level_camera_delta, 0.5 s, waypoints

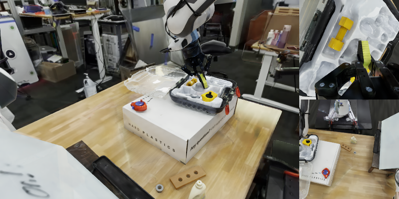R 216 338 767, 40 91 -6, 91 -40 -2, 14. Camera 538, -1 50 87, 100 3 0

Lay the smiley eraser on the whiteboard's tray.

R461415434486519495486
